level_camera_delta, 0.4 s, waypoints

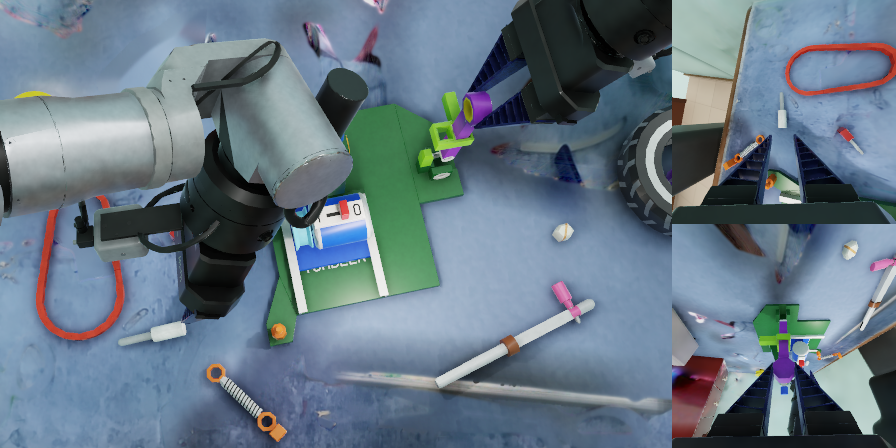R 158 702 311, -47 88 -12, 23 -1 -97, 30. L -133 797 138, -41 84 -35, -17 31 94, 34. Camera 858, 2 96 27, 100 -3 0

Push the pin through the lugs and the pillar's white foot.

R499499500500500501470 L494518489508496498499
